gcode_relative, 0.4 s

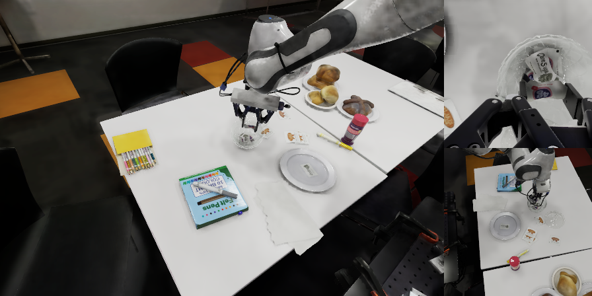R 692 40 82, -1 0 -100, 82 57 -1, 46. Camera 258 532 618, 53 -46 -71, -60 -80 7

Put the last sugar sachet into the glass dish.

G91 G1 X1.2 Y3.4 Z-30.9 A0.0 B0.0 C0.0 S9.1
